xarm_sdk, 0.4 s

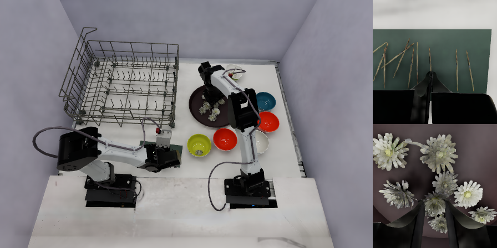R 433 -152 35, 17 -31 -93, -87 -50 1, 30. L 134 79 21, 66 -5 -75, -9 -100 -1, 1. Camera -199 -21 976, 47 0 -88, 4 -100 2
right.set_servo_cartesian([432.8, -151.9, 34.6, 179.5, -20.8, -59.7])
right.set_gripper_position(283)
left.set_servo_cartesian([133.6, 78.6, 21.4, -179.1, -41.8, -5.6])
left.set_gripper_position(5)

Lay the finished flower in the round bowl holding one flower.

right.set_servo_cartesian([418.3, -138.1, 110.3, 180.4, -21.8, -51.3])
right.set_gripper_position(218)
left.set_servo_cartesian([132.1, 73.9, 59.2, -183.0, -41.2, -13.2])
left.set_gripper_position(0)
